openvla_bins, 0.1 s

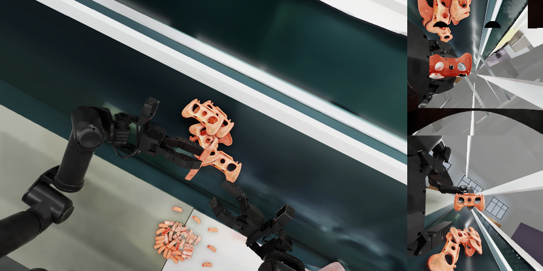R 29 153 879, -74 -67 7, 35 -29 89, 108. L -9 66 844, 93 37 1, -16 42 -89, 60. Camera 1050, 0 -14 -99

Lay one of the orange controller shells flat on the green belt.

126 127 127 128 126 126 255 128 129 127 125 128 127 85
